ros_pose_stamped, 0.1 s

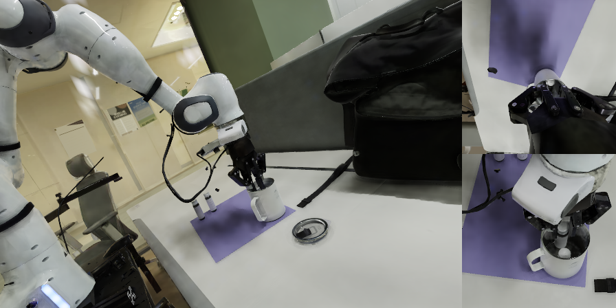R 539 -137 88, 0 0 -100, 100 8 0, 28. Camera 189 -700 352, 48 85 -20, 76 -52 -39
pose: {position: {x: 0.5392, y: -0.1374, z: 0.0879}, orientation: {x: 0.680, y: 0.734, z: -0.001, w: 0.001}}
gripper: {position: 0.0285}

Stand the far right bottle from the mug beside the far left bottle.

pose: {position: {x: 0.5393, y: -0.1376, z: 0.0880}, orientation: {x: 0.679, y: 0.734, z: -0.002, w: 0.001}}
gripper: {position: 0.0000}
